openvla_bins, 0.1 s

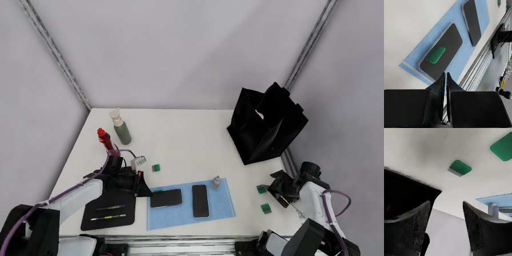R 340 237 791, -9 30 95, -71 65 -27, 60. L -178 275 767, 79 24 56, 60 -12 -79, 0. Camera 842, 2 -62 -79

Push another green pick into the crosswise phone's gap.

128 131 131 123 129 135 177 128 128 128 128 128 128 0
